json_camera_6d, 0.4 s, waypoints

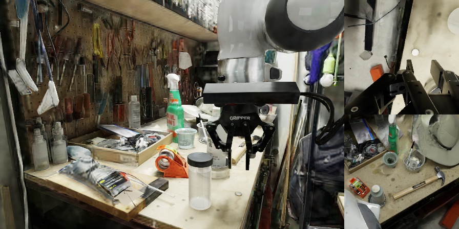R 143 104 458, 5 98 20, -95 -1 31, 31. Camera 264, -2 -98 -18
{"arm": {"position": [0.143, 0.104, 0.458], "rotation": [-0.307, 0.202, -0.930, -0.950, -0.012, 0.311], "gripper": 0.031}}

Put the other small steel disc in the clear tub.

{"arm": {"position": [0.146, 0.170, 0.471], "rotation": [-0.303, 0.177, -0.936, -0.953, -0.033, 0.302], "gripper": 0.033}}
